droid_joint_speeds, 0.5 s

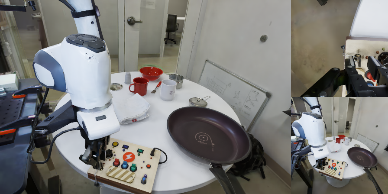R joints -26 37 -5 -139 26 175 -17, 360 -267 62, 0 0 -100, 64 77 0, 28. Camera 322 -597 474, 40 76 -51, 90 -42 7

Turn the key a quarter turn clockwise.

[-0.02, 0.04, 0.02, 0.02, 0.00, 0.02, 0.00, 0.68]
